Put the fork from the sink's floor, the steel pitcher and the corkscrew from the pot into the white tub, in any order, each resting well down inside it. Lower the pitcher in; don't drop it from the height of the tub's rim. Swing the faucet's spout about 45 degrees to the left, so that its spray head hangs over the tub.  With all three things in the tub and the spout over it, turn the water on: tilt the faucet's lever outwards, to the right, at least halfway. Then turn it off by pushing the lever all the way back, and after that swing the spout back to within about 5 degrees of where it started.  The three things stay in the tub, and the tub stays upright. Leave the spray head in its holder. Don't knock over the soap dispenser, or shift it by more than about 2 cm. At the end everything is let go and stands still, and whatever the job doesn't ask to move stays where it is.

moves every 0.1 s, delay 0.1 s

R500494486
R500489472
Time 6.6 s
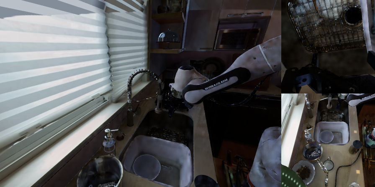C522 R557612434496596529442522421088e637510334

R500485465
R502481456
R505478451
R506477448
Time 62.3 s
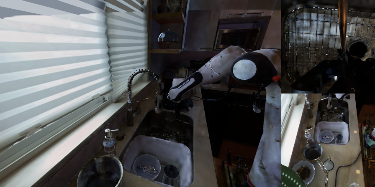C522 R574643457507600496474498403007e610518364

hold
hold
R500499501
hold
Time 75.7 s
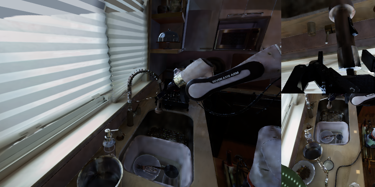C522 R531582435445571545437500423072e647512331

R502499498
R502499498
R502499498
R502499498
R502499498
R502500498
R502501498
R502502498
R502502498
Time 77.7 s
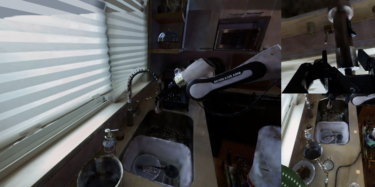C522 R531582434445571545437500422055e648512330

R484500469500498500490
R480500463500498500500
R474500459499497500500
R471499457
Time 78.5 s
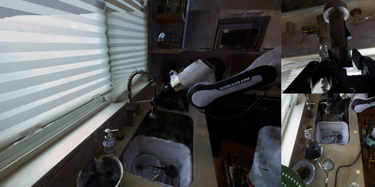C522 R520581415442571540444501417040e648512326

R472501478
R469501480499499500500
R467501481
R472501488
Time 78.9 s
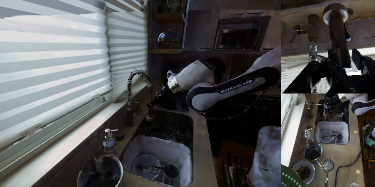C522 R514581408440571538447501416040e647512326

R473501492499500500500
R474501495
R475500496
R475500496500500501500
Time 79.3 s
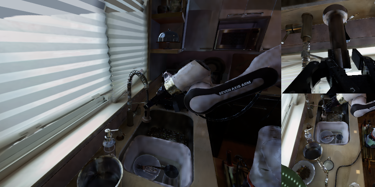C522 R510581405440571537448501415040e645512326

R476500497
R477500497
R477500497
R477500497
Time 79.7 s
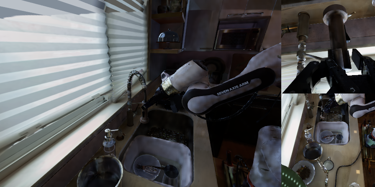C522 R507582403440571536449501414040e643511327

R479500499500501501500
R482500500
R484500502
R486500502
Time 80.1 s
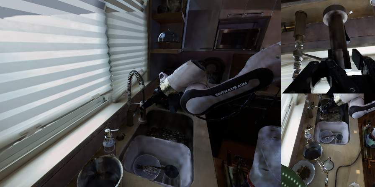C522 R504582402440571536450501414040e641511327

R487499502
R487499502
R488499502
R491500502
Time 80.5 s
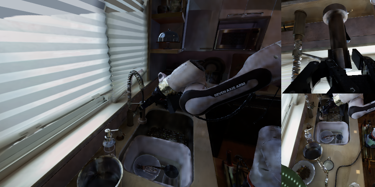C522 R503582402440571537449501414040e640511328

R495500502
R498500502
hold
R503499500
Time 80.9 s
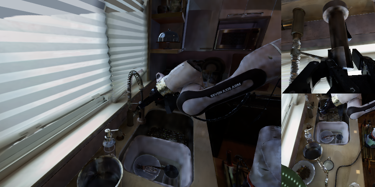C522 R500582403439571537448500414040e638510329

R503499500
R503499500
R503499500
R503499500
R503499499
R503499499
R503499499
R503500499
R503501499
R503502499
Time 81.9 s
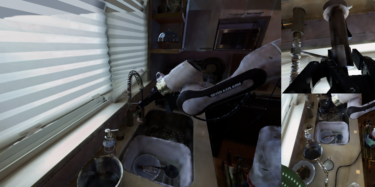C522 R500581403439570537448500414040e638510328

R503503499
R503503499
R502502499
hold
hold
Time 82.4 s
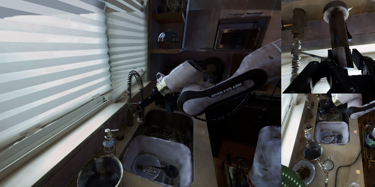C522 R501582402439570537448500414040e638511328

hold
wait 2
R503500500499500500520
R507500499499500500520
R520500492499500500519
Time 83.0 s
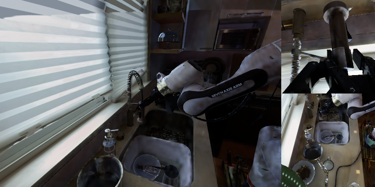C522 R501582403439570537448500414048e639511328

R532500484500499500510
R531499483
R533502496499500499495
R532505512498501499495
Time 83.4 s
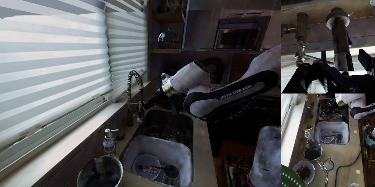C522 R508582401440570538447501415062e644512325

R527507521
R519509530498501498494
R510511535497501498494
R505512539497501498500
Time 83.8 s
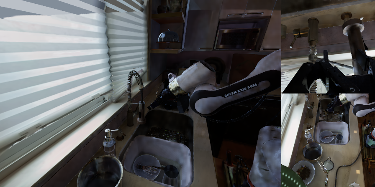C522 R517583408442571539444501417053e649513324

R497514543497501497500
R489514547497500497500
R483515548497500497500
R477517549497500497500
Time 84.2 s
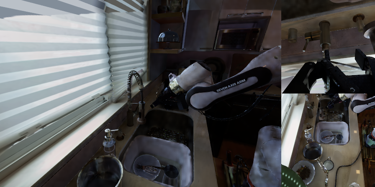C522 R521587419445574539442500419051e645512329

R473518550498499497500
R471519550498499497500
R469520550498499497500
R468520551
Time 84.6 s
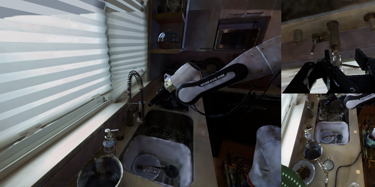C522 R518592432447576538441499419051e636510338

R467520550499499497500
R467520550499499497500
R467520551499499497500
R468520551500499497500
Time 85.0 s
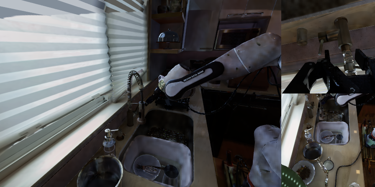C522 R513597445449578536441498420051e623511346

R467522550500499496500
R466525549500499496500
R467526546500499497500
R468527541
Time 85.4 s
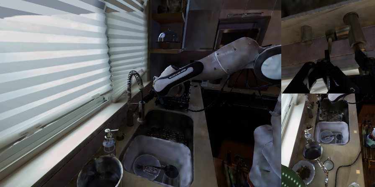C522 R507603456451580535440499420051e610515352

R471527535
R473525528
R477519520
R480516516
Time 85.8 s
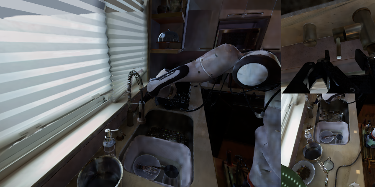C522 R502610465453581535440500420051e600519357

R482513513
R483512512
R484512511
R484512511
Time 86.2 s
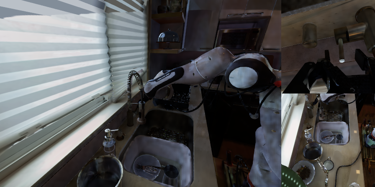C522 R500613467453581535440500420051e596522360

R484512510
R485512510
R486511509
R487508509
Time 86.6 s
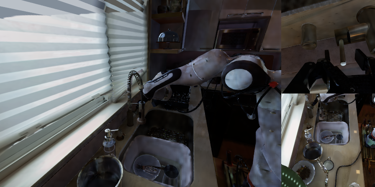C522 R498615468453581535440500420051e594523361

R489506508
R489504507
R490504506
R490504506
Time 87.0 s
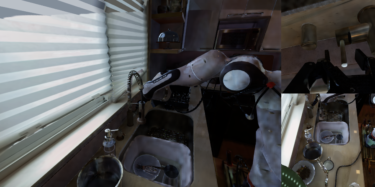C522 R497616469453581535440500420051e593524362

R492505505
R494504505
R497502503
R499500502
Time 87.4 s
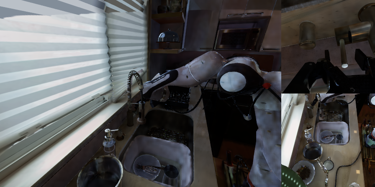C522 R495617469452581534441500419051e592525363

hold
R501498499
R501498499
R501498499
R501499498
R501499498
R501499498
R502499498
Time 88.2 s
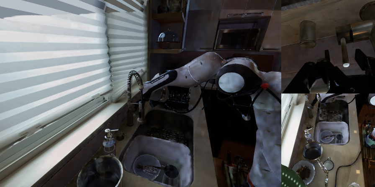C522 R495617470452580535441500419051e591526363

R502499498
R502499498
R502499498
R502499498
R502500498
R502500498
R502501498
R502501498
hold
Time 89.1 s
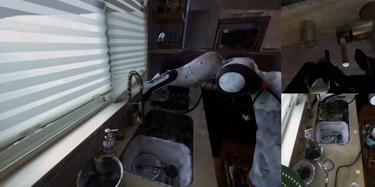C522 R495617470452580535441500419051e591526363

hold
hold
hold
hold
R500501505500500499485
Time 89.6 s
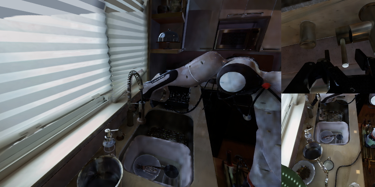C522 R495617470452581535441500419051e591525363

R501501510500500499485
R501501510500500499488
R502502513500500499490
R501503514500499499492
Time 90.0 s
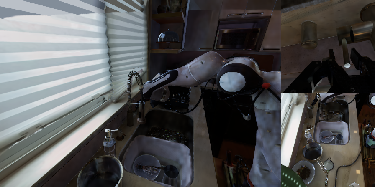C522 R496617471452581535441500420035e592525363

R499503513500499499495
R499504515
R500504517
R500505519
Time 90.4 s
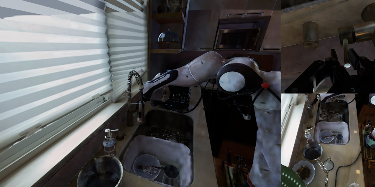C522 R497617471452581535441500419029e592526363

R501506520
R500506519
R499506517
R498505515
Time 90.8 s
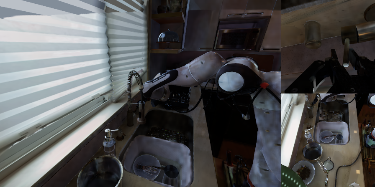C522 R497617473452581535441500419029e592526364

R498505514
R498505514
R497504513
R497503509
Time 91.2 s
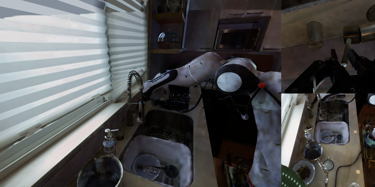C522 R498618475453581535441500419029e591527365

R496502505
R496500501
R497499499
R499498498
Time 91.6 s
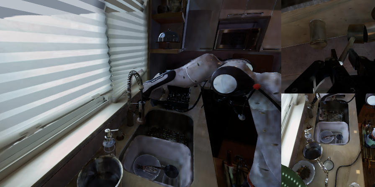C522 R497619477453581535441501419029e590528367

R500498497
R501499497
R501499496
R501499496
R501499496
R501499496
R502499497
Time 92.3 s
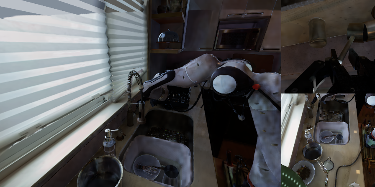C522 R496619477453581535441501419029e589529367

R502499497
R502500497
R502500497
R502500497
R502500497
R502500497
R501500498
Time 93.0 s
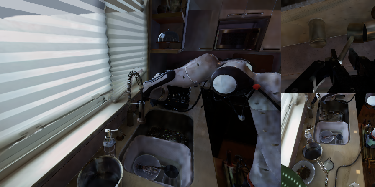C522 R496619477453581535441501419029e590528367

hold
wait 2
R498499495
R496498490
R495497485
